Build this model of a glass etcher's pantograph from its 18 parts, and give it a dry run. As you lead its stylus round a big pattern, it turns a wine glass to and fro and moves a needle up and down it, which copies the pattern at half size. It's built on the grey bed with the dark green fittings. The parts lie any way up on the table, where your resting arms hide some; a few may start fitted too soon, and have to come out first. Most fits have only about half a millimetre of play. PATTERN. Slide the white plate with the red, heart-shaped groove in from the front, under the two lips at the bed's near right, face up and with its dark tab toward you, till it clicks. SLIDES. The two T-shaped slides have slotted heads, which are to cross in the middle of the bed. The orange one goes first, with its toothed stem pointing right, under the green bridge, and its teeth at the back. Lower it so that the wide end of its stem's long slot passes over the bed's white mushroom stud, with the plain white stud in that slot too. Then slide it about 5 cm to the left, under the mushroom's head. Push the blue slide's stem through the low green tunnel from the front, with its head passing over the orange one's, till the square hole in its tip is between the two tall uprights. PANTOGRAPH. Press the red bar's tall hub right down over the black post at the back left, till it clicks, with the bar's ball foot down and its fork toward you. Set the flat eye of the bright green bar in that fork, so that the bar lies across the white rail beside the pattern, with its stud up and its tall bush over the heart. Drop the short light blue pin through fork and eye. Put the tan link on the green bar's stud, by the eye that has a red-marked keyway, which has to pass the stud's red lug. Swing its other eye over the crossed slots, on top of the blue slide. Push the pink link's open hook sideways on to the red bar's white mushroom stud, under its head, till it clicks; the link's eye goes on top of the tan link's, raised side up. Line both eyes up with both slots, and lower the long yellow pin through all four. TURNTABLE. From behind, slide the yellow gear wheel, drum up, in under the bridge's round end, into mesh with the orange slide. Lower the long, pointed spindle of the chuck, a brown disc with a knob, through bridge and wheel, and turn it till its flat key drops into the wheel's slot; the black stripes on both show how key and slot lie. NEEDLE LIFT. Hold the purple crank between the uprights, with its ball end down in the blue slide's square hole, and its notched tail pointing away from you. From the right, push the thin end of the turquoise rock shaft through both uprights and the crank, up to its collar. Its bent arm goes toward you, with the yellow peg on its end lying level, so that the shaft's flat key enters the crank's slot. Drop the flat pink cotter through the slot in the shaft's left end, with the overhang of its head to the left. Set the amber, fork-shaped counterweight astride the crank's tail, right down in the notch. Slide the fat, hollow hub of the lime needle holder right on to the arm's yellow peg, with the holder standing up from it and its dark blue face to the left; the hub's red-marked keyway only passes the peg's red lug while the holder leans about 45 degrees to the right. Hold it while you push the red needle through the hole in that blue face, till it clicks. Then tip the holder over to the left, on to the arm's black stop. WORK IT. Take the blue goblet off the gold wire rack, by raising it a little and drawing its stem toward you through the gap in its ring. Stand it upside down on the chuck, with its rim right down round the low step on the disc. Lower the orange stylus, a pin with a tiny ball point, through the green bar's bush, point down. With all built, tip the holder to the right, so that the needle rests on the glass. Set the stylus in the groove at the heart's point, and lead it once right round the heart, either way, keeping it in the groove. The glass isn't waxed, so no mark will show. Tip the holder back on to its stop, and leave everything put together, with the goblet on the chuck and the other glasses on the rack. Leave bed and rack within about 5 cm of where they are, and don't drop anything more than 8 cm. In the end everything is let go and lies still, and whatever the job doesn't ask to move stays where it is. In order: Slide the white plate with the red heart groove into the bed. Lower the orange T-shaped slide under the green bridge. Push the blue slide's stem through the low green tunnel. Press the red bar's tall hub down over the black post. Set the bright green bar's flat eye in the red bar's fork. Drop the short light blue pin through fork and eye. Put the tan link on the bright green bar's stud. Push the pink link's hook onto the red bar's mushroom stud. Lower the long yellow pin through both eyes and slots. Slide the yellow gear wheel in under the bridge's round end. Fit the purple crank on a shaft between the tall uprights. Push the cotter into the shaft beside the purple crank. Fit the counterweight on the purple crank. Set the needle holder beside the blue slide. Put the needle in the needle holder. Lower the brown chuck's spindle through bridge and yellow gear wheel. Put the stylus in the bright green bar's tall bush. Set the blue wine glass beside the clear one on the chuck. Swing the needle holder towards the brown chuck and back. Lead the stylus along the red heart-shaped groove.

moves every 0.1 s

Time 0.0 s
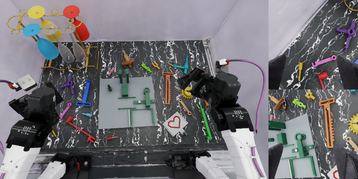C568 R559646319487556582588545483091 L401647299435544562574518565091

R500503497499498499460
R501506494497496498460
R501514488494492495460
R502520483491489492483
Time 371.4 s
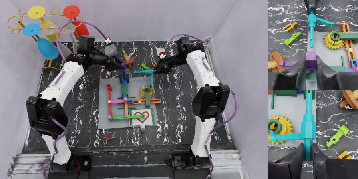C568 R528678349414552497494496600016 L488660346596527503503500400016

L499504501
L499504499
L500504499
L500503498
L500503498
L500503498
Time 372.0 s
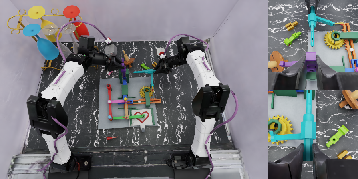C568 R528678349414552497494496600016 L487661347596527503504500400016

L500503498
L500503498
L500504498
L499504497
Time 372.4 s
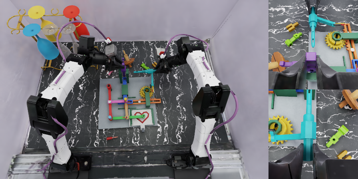C568 R528678349414552497494496600016 L488661347596526503503501400016

L499504497
L499502498
hold
hold
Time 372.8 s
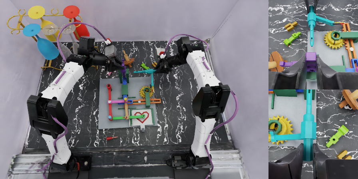C568 R528678349414552497494496600016 L487662346597526502502501400016

hold
L500501500499500500490
L500502500
L501503501
L501505501498500501490
L501506501
L501507502
L501507501
L501507501
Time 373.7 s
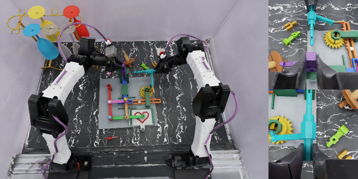C568 R528678349414552497494496600016 L487663346597526502502500400016

L500506500499500500490
L500507500
L500509500499500499490
L499508500
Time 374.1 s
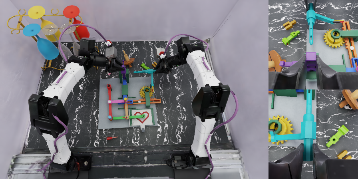C568 R528678349414552497494496600016 L487665346597526502502500400016

L499506501
L499504501500499499490
L500503501
L500502501
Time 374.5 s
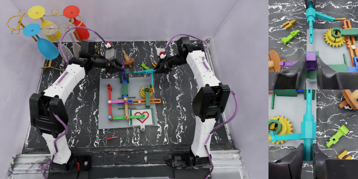C568 R528678349414552497494496600016 L487667346597525502502501400016

hold
L500497501
L499497501
L500497501
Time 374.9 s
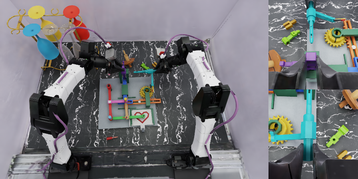C568 R528678349414552497494496600016 L487667346597524502502501400016

L500498500
L500498500
L500498500
L500498501
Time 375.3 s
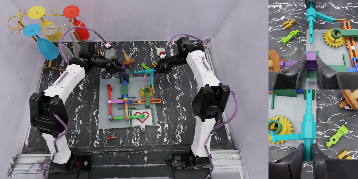C568 R528678349414552497494496600016 L487667346597524502502499400016

L500498501
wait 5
R499500503501501501490 L500499501
R497499505 L500500502
R495499504502501501490 L500501502
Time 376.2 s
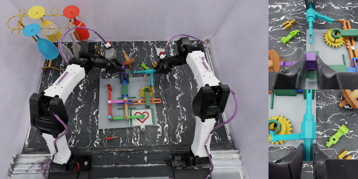C568 R528679349414551498495496600016 L487667346597524502502499400016

R493496504 L500502502
R491497502 L500503502
R489495501 L500504502502499500490
R488494500503499501490 L500505502
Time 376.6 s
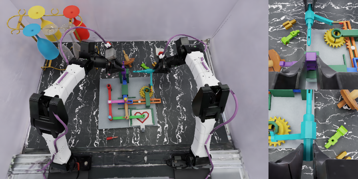C568 R526679350414551499496495600016 L487667346597524502502500400016

R488494500503499501490 L500506502
R489494500503499501490 L500507501
R489494501503500501490 L500507501
R489495501 L500508500
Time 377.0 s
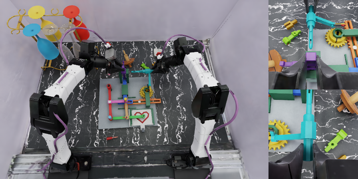C568 R524679350414551499495494600016 L487668347597524503503501400016

R489495500 L501509500
R489494500 L501510499499499501490
R489495499502499501490 L501510499
R490495498 L500511499
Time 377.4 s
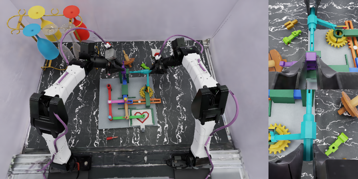C568 R522679349414550499495494600016 L487668347597524503503501400016

R492496498 L500510499
R494496498 L500510498
R495495500 L501510498
R496495501 L501510498
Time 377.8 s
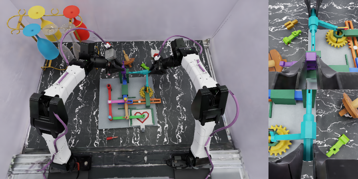C568 R521679348414550499495494600016 L487668347597523503503501400016

R496495501 L500510499
R496495500 L499509500
R497496500 L499509500498499502490
R499498500 L499509500498499502490
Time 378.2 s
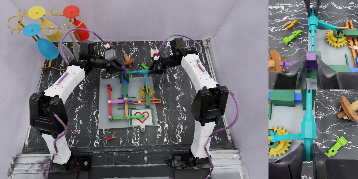C568 R520678348413550499495492600016 L487668347597523504503502400016

L499509500
L499509500
L499509500
L499508500
L499508500
L499508500
L499508500
L499507500
L499507500
L499507500
L499507500
L499507500
L499507500
L499507500
L499507499
L499506499
L499505498
L499504497
L499504497
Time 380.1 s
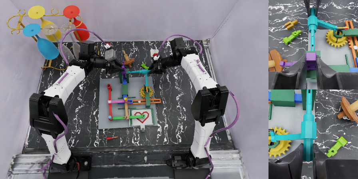C568 R520678348413550499495492600016 L487668347597523503503502400016

L499504496
L499505497497500501490
L499506497497500501490
L500507497496499501490
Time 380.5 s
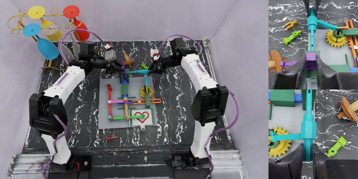C568 R520678348413550499495492600016 L487668346597523503503503400016

L500507497496499501490
L499507497496499501490
L499507498496499502490
L499507498496499502490
L499507498495499502490
L500507498496499502490
L500507499496499501490
L500507499496499501490
L499507498496499502490
L499507498496499502490
L499507498496499502490
L500507498496499501490
L500507499496499501490
L499507498496499502490
L499506498496499502490
L499505498496499502490
L500503498497499501490
L500502498497499501490
L500500497
L500499496497499501490
L499498497
L499498498
L499498498
L499497498
L499497498
L499497498
L500497498
L500497498
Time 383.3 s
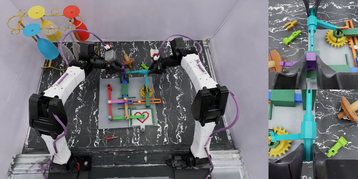C568 R520678348413550499495492600016 L487668346597523503503503400016

L499497499
L499497499
L500491500
L500490500502502497490
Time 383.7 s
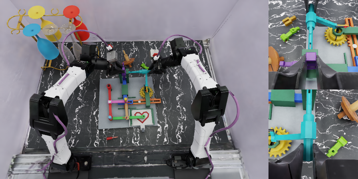C568 R520678348413550499495492600016 L488670345596527504505500400016

L500490500502502497490
L500490500502502497490
L500491500502502497490
L500492501501502497490
L500493501500502497490
L500496502499501498490
L500498503
L500499504498501498490
L500500505497501498490
L499500505497501498490
L500500504
L500500504
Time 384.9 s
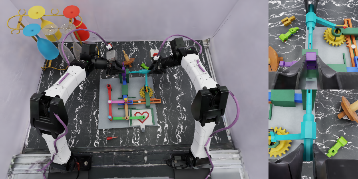C568 R520678348413550499495492600016 L487670346596526504504498400016

L500500504
L500501504
L500501503
L500501503
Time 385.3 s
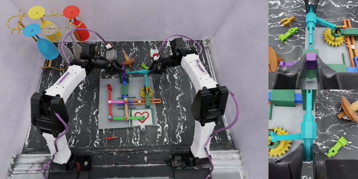C568 R520678348413550499495492600016 L487670346597525503504496400016

L500500502
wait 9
R498499500 L500500502
R498499499499499500490 L500501502
R497499499 L500501502
R496499500498500500490
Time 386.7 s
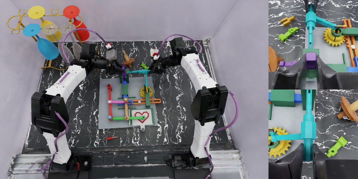C568 R520678349413550499495493600016 L487670346597525502504496400016

R495500498
R493499498
R492499498498500500490
R491499498
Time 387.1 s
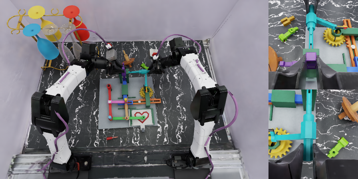C568 R519678348414550498495494600016 L487670346597525502504496400016

R491498500
R492498501499500501490
R492498502
R491498502
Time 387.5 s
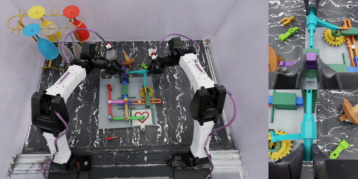C568 R517678348413550497495496600016 L487670346597525502504496400016

R490498501
R488498501
R488498502
R489498502
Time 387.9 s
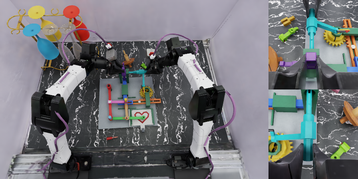C568 R515678348413550497495496600016 L487670346597525502504496400016

R489498502
R487499501
R485499501
R485499501
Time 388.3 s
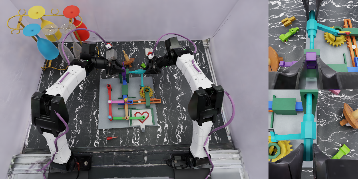C568 R513678348413550497495496600016 L487670347597525503504497400016

R487499501
R489499501
R489499501
R488500501
